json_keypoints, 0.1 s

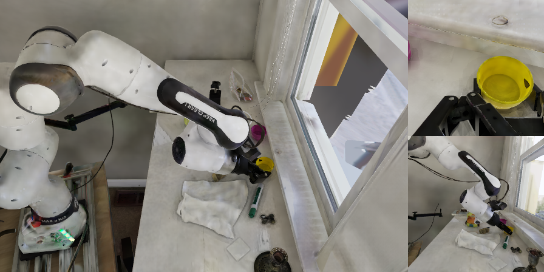R 670 -122 15, 82 3 -57, 2 -100 -1, 54. Camera 300 -603 742, 22 67 -71, 95 -32 0
{"arm": {"points": [571.5, -125.1, 83.5, 669.4, -84.7, 16.0, 671.2, -158.9, 14.9]}}

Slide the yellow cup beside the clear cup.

{"arm": {"points": [546.9, -99.0, 85.4, 645.0, -78.2, 17.2, 646.2, -112.2, 17.2]}}
